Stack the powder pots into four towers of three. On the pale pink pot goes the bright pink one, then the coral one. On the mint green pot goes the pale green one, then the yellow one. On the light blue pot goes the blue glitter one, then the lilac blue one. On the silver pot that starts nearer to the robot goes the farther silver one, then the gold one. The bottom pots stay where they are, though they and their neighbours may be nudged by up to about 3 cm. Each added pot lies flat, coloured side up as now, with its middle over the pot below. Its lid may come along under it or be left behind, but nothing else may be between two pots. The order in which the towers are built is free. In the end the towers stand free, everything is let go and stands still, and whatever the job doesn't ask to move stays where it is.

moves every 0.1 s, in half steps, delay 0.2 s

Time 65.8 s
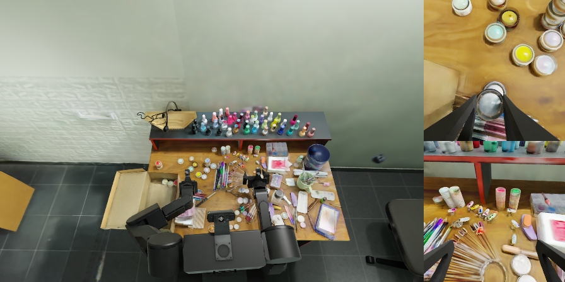C559 R556822393493536593600501507099e574819273 L460842382495582558600502507031e405792315

L514500518
L518502513
L521506509
L522504507
L520502503
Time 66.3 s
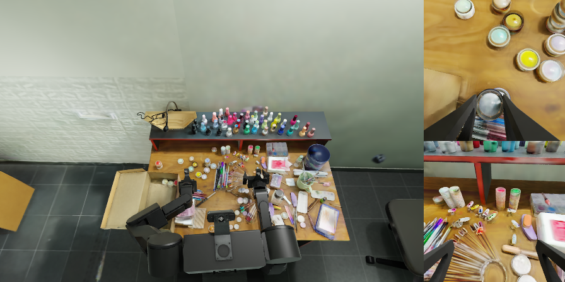C559 R556822393493536593600501507099e574819273 L460842384494580559600502507031e405792315

L519500501
L521500500
L521500500
L516500500
L507500501
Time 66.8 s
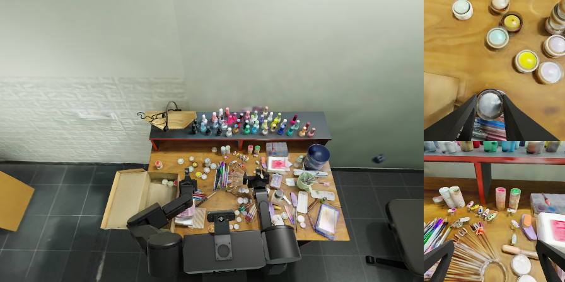C559 R556822393493536593600501507099e574819273 L461843384495580559600501506032e406792315

hold
hold
L498496501500500500529
L494494501500500500529
L492474506500500500521
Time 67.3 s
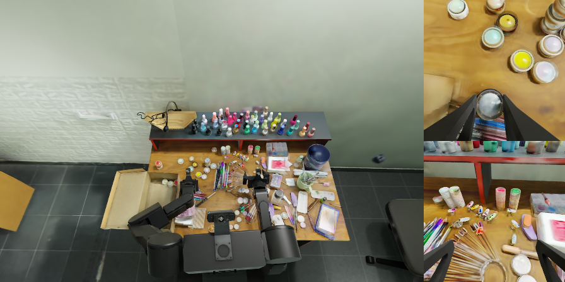C559 R556822393493536593600501507099e574819273 L462843384495580559600501506048e407792316

L490454510
L503456544
L511468576509502500500
L505488570
L511494567499504503500
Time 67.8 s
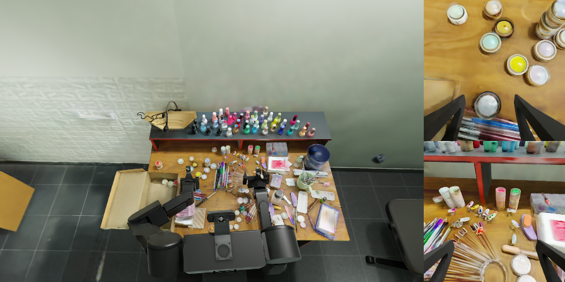C559 R556822393493536593600501507099e574819273 L463839389496581558600500506060e407790319

L507490573496512502500
L498486590495516503500
L497490588493518504500
L495490580494514506500
L492492549497504504500
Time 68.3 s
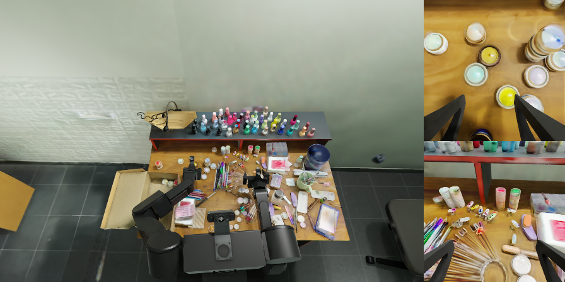C559 R556822393493536593600501507099e574819273 L467841404505585553600500492060e412786328

L495494541497504504500
L501500536494510501500
L499492546497508504500
L496488543499506503500
L498494530499506503500
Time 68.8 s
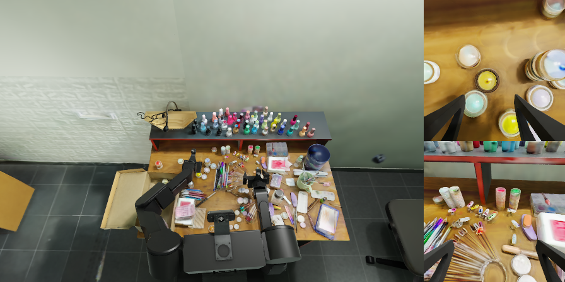C559 R556822393493536593600501507099e574819273 L468842414508588548599500484060e415781335

L495494525499504503500
L497496520
L498496517
L500500513
L501502511
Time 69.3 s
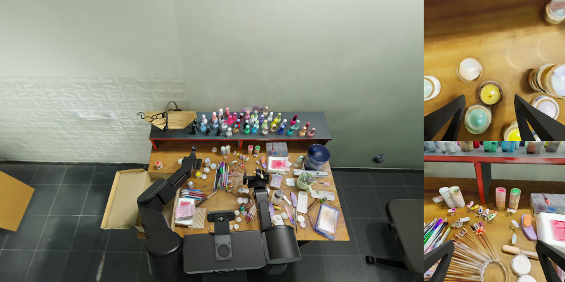C559 R556822393493536593600501507099e574819273 L467844417509589545598500481060e417780338

L502500508
L500496504
L502494504
L502494504
L502494504
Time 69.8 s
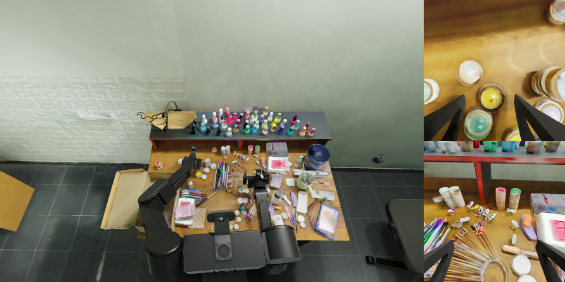C559 R556822393493536593600501507099e574819273 L467845418508589546598500481060e418780338

L502494504
L501492506
L501492506
L501492506
L500494504
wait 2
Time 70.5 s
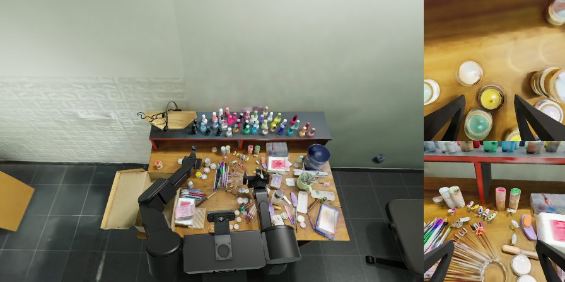C559 R556822393493536593600501507099e574819273 L467844418508588546598501481060e418779338

hold
L500506500500500500486
L502512499500500500486
L501518497500500500494
L500516496
L498522492
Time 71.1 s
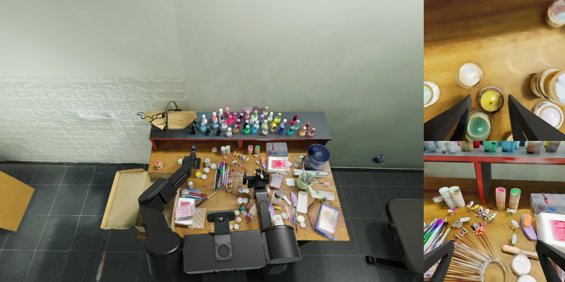C559 R556822393493536593600501507099e574819273 L468845419509588547598501480045e419779339

L498526492
L497524490
L499522489
L498520488
L500518487
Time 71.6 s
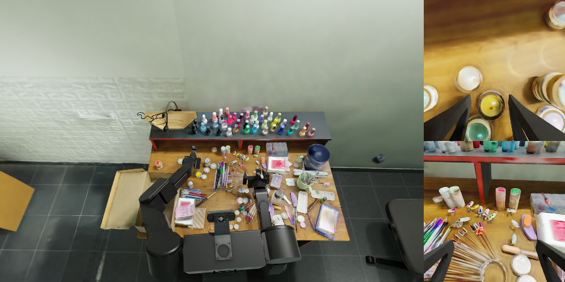C559 R556822393493536593600501507099e574819273 L467846420509587548598501480045e420780339

L500518487
L501518486
L501516488
L501510493
hold
hold
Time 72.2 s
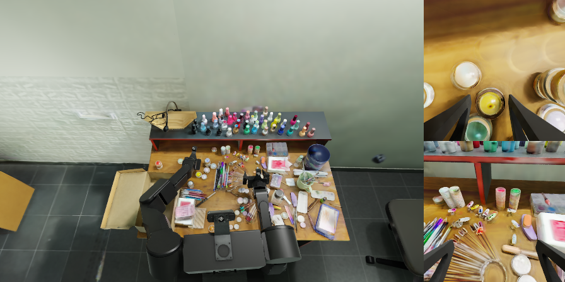C559 R556822393493536593600501507099e574819273 L468848418509588547598501480045e420781338

hold
L499502498500500500474
L500502500500500500474
L500502500500500500487
L499502498500500500488
L499500498500500500488
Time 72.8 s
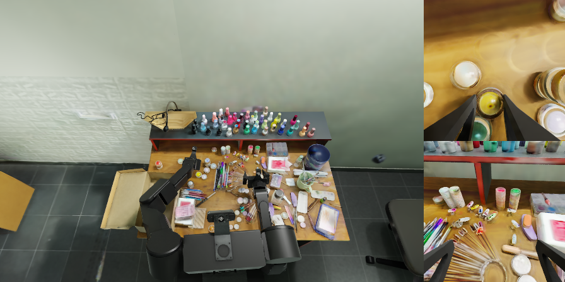C559 R556822393493536593600501507099e574819273 L468848418509588547598501480032e419780338

L499502498500500500488
L494496501
L490492503
L493458513
L498428522
L501422497504498500490
L492426472509494500490
L489446445507496501490
L492472455
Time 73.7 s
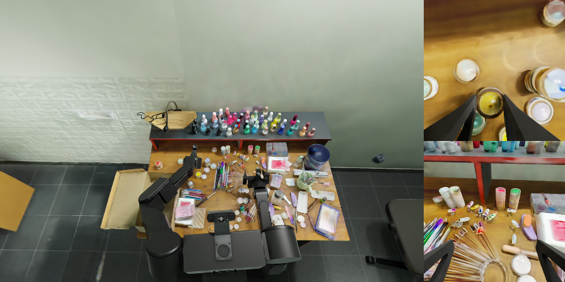C559 R556822393493536593600501507099e574819273 L468839416507589545599500485032e417779338

L498480449504500498490
L489474440504496500490
L483476425503496501490
L485482451
L494482451504500498490
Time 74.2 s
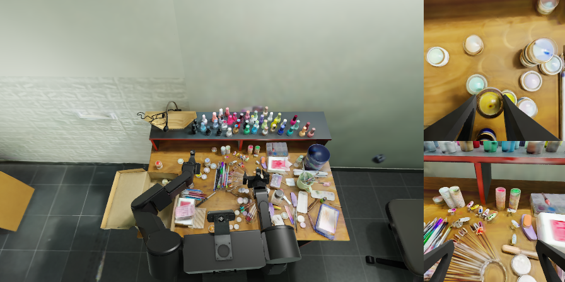C559 R556822393493536593600501507099e574819273 L466835400504589546600501491032e409781330

L487478441504496500490
L482486428502496499490
L486490448
L493486461503500501490
L488486465
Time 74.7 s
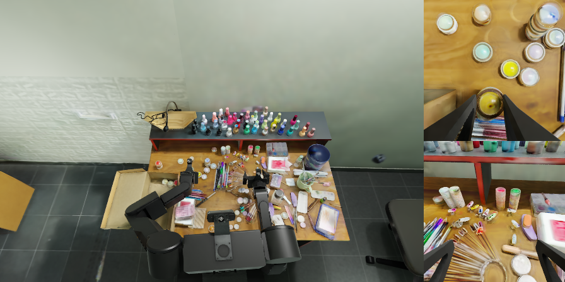C559 R556822393493536593600501507099e574819273 L464834388503589546600499495032e404783324

L487490464503500501490
L483494468503498501490
L487492475
L490490481503498501490
L489490488
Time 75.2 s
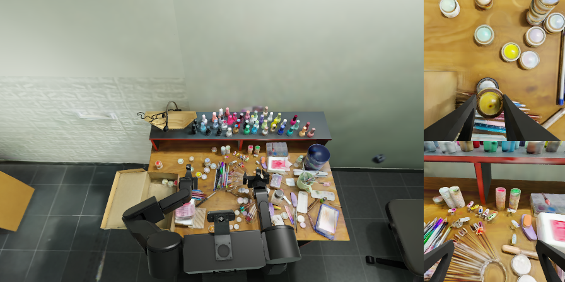C559 R556822393493536593600501507099e574819273 L464834380502589546600499497032e402784321

L490494498
L488498507
L486502512
L484504513
L484502508
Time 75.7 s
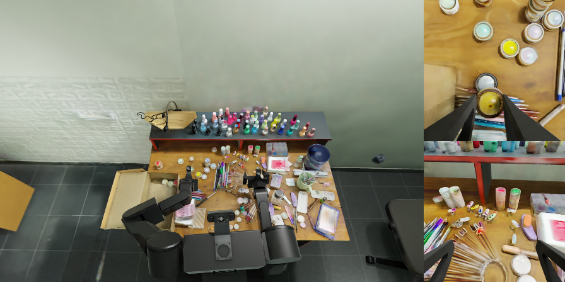C559 R556822393493536593600501507099e574819273 L464834379502588547600499496032e402785320

L486496508
L489496506
L489494506
L489494506
L489494506
L491496505
L492496502
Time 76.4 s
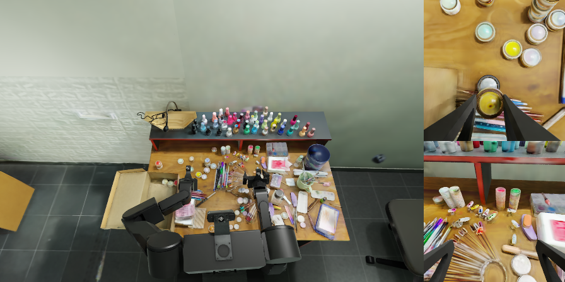C559 R556822393493536593600501507099e574819273 L463835380501588547600500497032e402785320

L492498502
L494498501
L496498502
hold
hold
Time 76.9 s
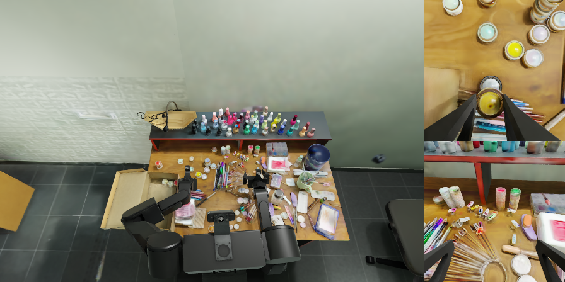C559 R556822393493536593600501507099e574819273 L462834380501588547600500498032e401784320

hold
L502498512
L505498522
L505498527
L509492525
L514496518
L520504512
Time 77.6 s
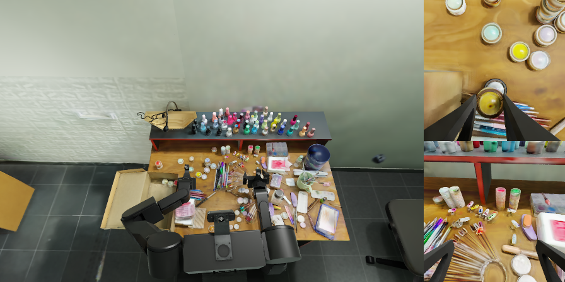C559 R556822393493536593600501507099e574819273 L460835383499589546600502499032e401784320

L521508509
L519512506
L517514502
L518512500
L520512494
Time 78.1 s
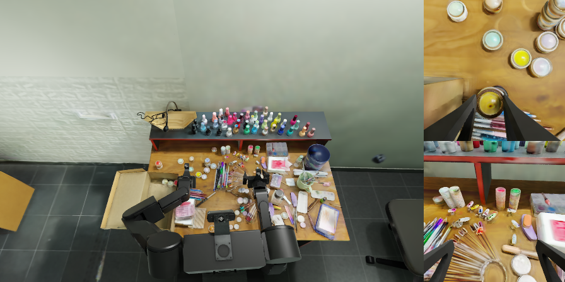C559 R556822393493536593600501507099e574819273 L460836385499587548600502499032e402784321

L522508495
L522508495
L522506495
L520506494
L515504494
L505504497
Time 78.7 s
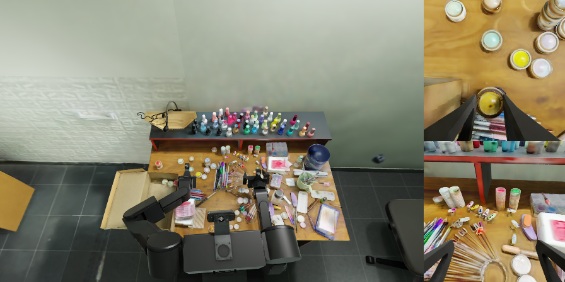C559 R556822393493536593600501507099e574819273 L462837385500588548600501498032e403785321

L504502500
hold
hold
hold
hold
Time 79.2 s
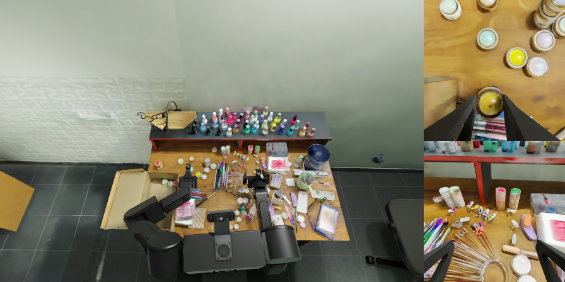C559 R556822393493536593600501507099e574819273 L462838385500588548600501498032e403785321

L497498499500500500529
L494494501500500500529
L491462505500500500521
L488432511
L509428547507504501500
L519446574510502502500
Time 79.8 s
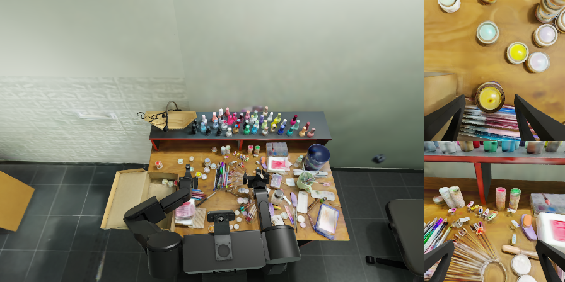C559 R556822393493536593600501507099e574819273 L463835383501590543600499499060e404785322

L518478559506500503500
L518490559
L497486572
L483478582504496503500
L475478584504494503500
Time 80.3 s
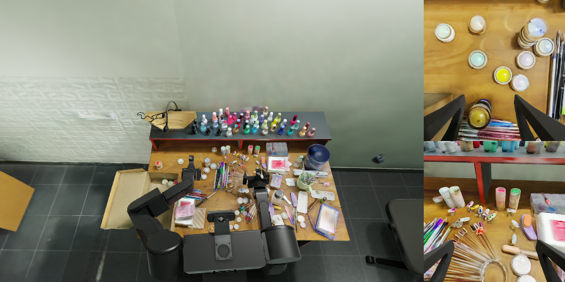C559 R556822393493536593600501507099e574819273 L467831396502589545600500495060e408781330

L470486584504496503500
L467490574504496503500
L456496571504494503500
L451504569
L450504563504494503500
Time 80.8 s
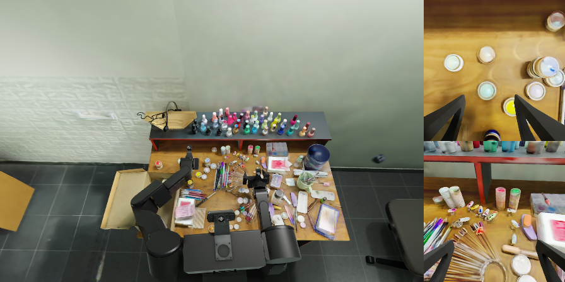C559 R556822393493536593600501507099e574819273 L462831412502589546600500496060e411777335

L442510553504494503500
L444514548
L442518540
L448512530
L458506523
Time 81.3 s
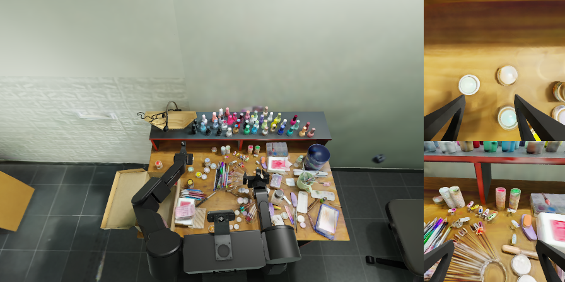C559 R556822393493536593600501507099e574819273 L451838422501589546600500496060e412776337

L466502516
L466502513
L467500511
L470498507
L479498507
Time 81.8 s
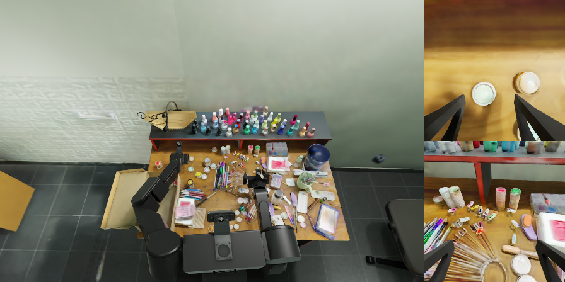C559 R556822393493536593600501507099e574819273 L446842424501589547600500497060e412776337

L489502508
L489506506
L493508504
L501508502
L503506501
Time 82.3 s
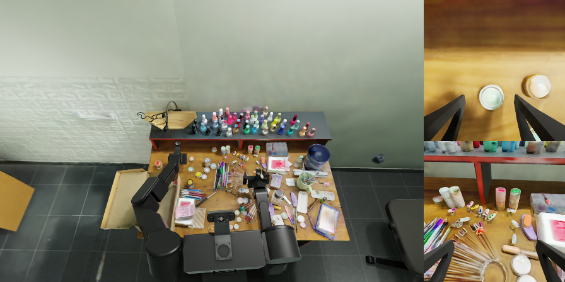C559 R556822393493536593600501507099e574819273 L443844425500588547600501498060e412776337

hold
hold
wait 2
L500506500
L500512500
L500514500
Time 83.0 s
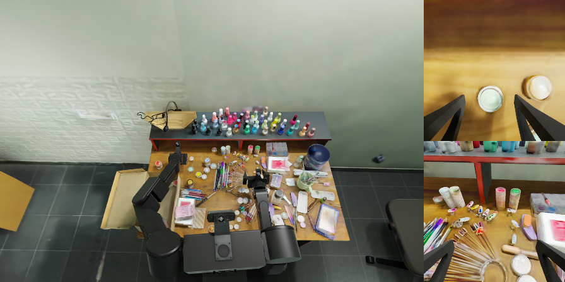C559 R556822393493536593600501507099e574819273 L444844425500588548600501498060e413777337

L501516497
L499516498
L501514497
L501510497
hold
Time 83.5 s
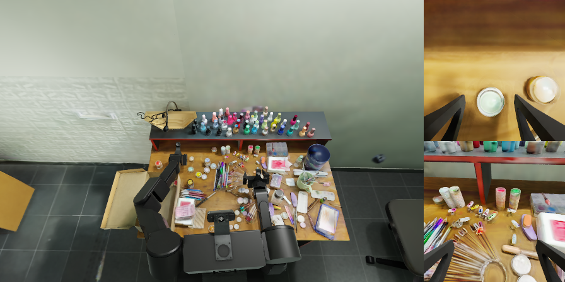C559 R556822393493536593600501507099e574819273 L444848425500588547600501498060e414777337

hold
hold
L500500500500500500460
L501500502500502500460
L500500500500502500473
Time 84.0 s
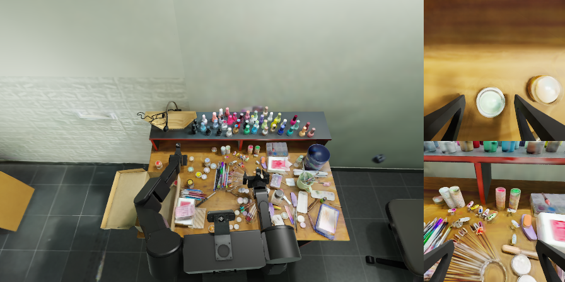C559 R556822393493536593600501507099e574819273 L444848425500588547600501498037e414778337

L498500501500500500488
L498498501500500500488
L500498500500500500488
L495494503
L491488505
L485470506
L479452507
L510446506503494501490
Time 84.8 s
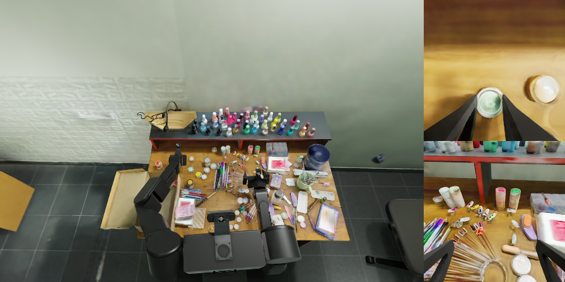C559 R556822393493536593600501507099e574819273 L444848424501589545600500497030e414778337

L533440507505486502490
L555448509508494498490
L573452497508494498490
L575456478506486499490
L574462474505492497490
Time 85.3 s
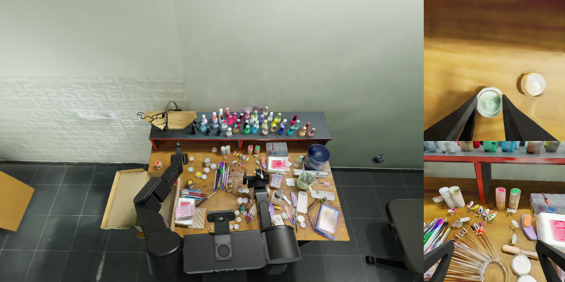C559 R556822393493536593600501507099e574819273 L447841422492589545599503512030e415778337

L570480458503494496490
L556492447502490499490
L551496448502492499490
L544494467
L530494475504500498490
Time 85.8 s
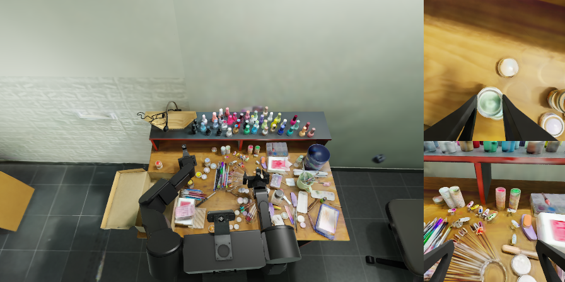C559 R556822393493536593600501507099e574819273 L460837412486589544596502526030e419782337

L510498472504494500490
L510504468502496499490
L510504472500498500490
L507496483503498501490
L505494488
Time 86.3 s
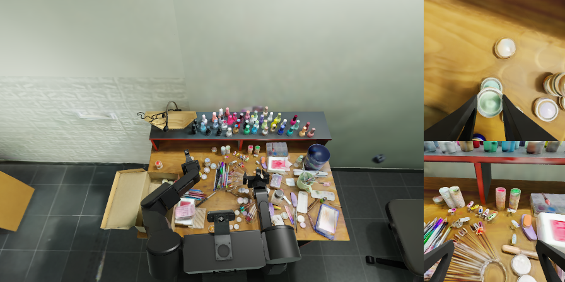C559 R556822393493536593600501507099e574819273 L461838406484589544595501532030e421785335

L506502494
L502504504
L498506508
L498506508
L497504504
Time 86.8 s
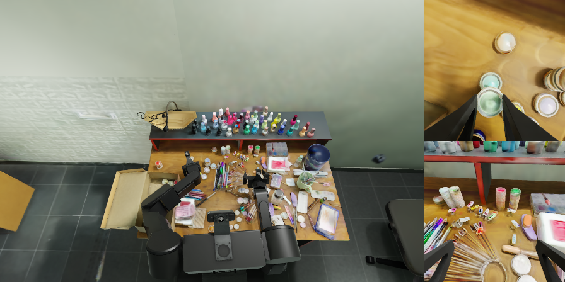C559 R556822393493536593600501507099e574819273 L462839406484588545595501531030e421786334

hold
hold
hold
hold
hold
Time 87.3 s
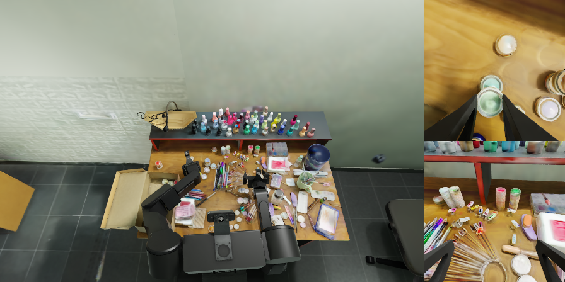C559 R556822393493536593600501507099e574819273 L462839406484588545595501532030e421786334

L497500511
L494500519
L490498524
L492492520
L492494515
L497496515
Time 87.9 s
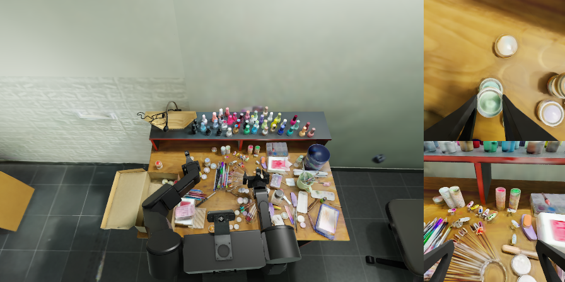C559 R556822393493536593600501507099e574819273 L461842408484589544595501531030e422787334

L496500514
L498504508
L497506506
L497506504
L497504499
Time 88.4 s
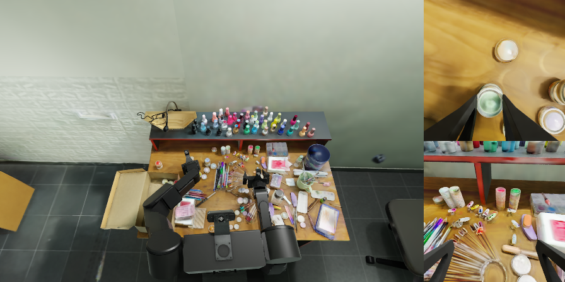C559 R556822393493536593600501507099e574819273 L461842410484588545595501531030e423787335

L500502500
hold
hold
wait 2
L496496502500500500531
L492492502500500500531
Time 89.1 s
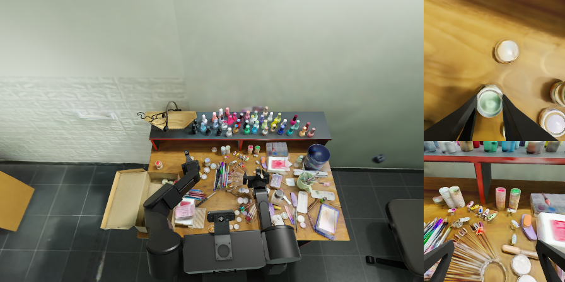C559 R556822393493536593600501507099e574819273 L461843410484588545595501532030e423787335

L488472507500498500522
L483452511
L509458504499498498500
L526470493496494497500
L546490475485490492500
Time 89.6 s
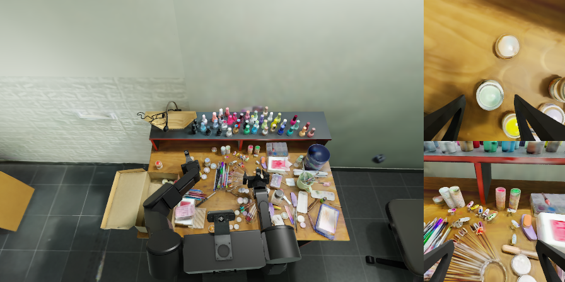C559 R556822393493536593600501507099e574819273 L461840408485590541594500535059e424786336

L558492473481490490500
L546482493490496494500
L524488503494494497500
L510498497490490498500
L518502495489492497500
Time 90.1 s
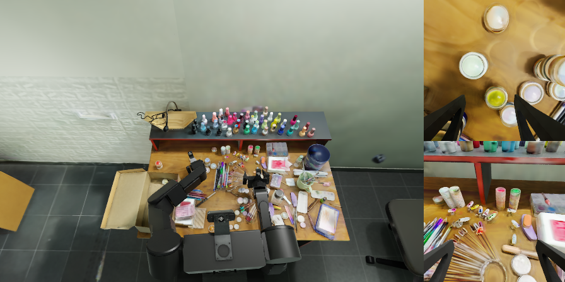C559 R556822393493536593600501507099e574819273 L470841402488596526590499543059e429785339

L519494501494496497500
L512492505496496497500
L501494511
L498498513
L497502511
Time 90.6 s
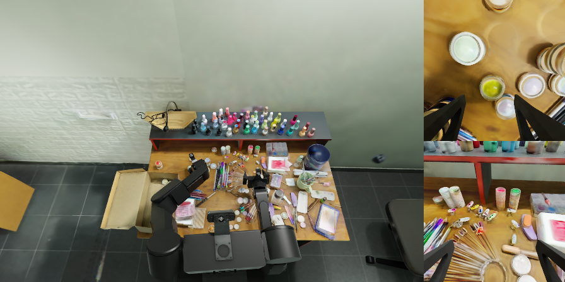C559 R556822393493536593600501507099e574819273 L474843398490598518588501548059e432785340

L498508508
L500506504
L499506498e508512494
L498504496e505510493
L500506496
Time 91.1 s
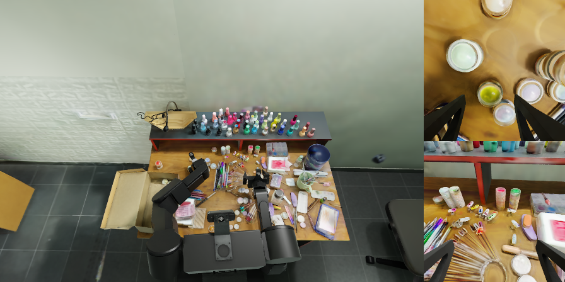C559 R556822393493536593600501507099e574819273 L473844401489598519588500548059e433786340

hold
hold
hold
hold
L500506500501500502484
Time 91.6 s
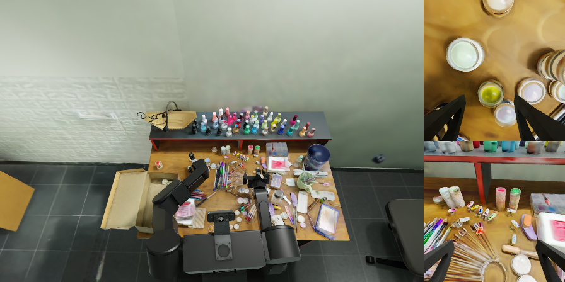C559 R556822393493536593600501507099e574819273 L473845400490598519588500548059e434787339

L500512500501500502484
L501516497498500501493
L500518496
L497516499
L499514498
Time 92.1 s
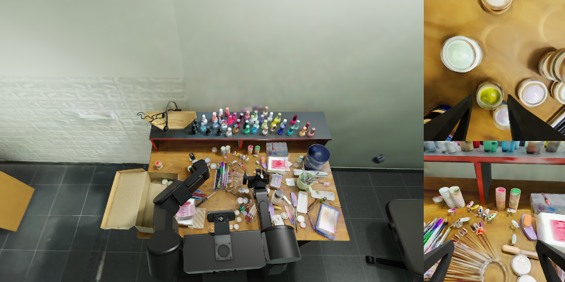C559 R556822393493536593600501507099e574819273 L473847400489598519588501548043e435788339

L498510496
L499504498
hold
hold
hold
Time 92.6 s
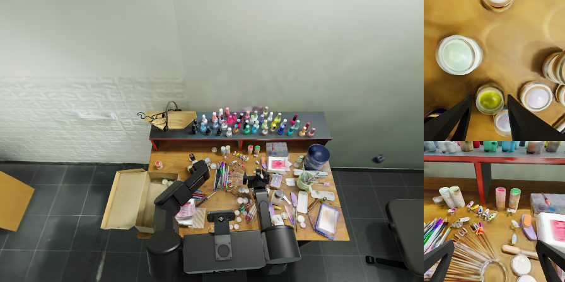C559 R556822393493536593600501507099e574819273 L473848400489598518588501548043e435788339

L499502498500500500476
L499502498500500500476
L499502498500500500488
L499502498500500500488
L499502498500500500488
L496498500
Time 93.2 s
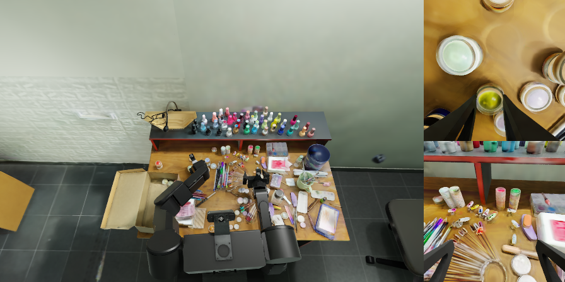C559 R556822393493536593600501507099e574819273 L474848400490598517588501548031e433787339

L492494502
L481474510
L471454518
L468440508505510502490
L469428501508518502490
L458420498508526502490
L445412507508532502490
L447434533511522503490
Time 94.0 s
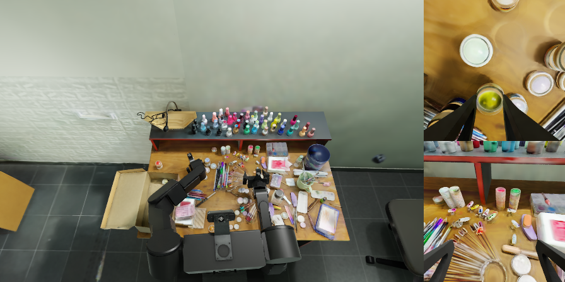C559 R556822393493536593600501507099e574819273 L468839396493599516593501536031e425782339

L466466543508512502490
L492490532502508499490e493470517
L490490532503504501490e497468520
L482480539507506505490
L481484533505502504490
